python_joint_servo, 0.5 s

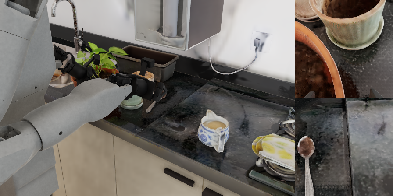R joints 32 -3 -3 125 -5 -27 0, 438 -254 151, 92 -2 -40, -3 -100 -2, 89. L joints -17 19 -29 -122 -12 49 13, 397 2 105, 62 -40 -68, -66 -73 -18, 47. Camera -400 -844 660, 71 53 -47, 60 -80 0
right.servo_j([0.551, -0.047, -0.057, 2.180, -0.089, -0.468, -0.002])
right.gripper.move(0.089)
left.servo_j([-0.303, 0.328, -0.512, -2.133, -0.216, 0.863, 0.228])
left.gripper.move(0.047)

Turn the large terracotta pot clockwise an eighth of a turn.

left.servo_j([-0.293, 0.324, -0.515, -2.116, -0.219, 0.868, 0.226])
left.gripper.move(0.048)
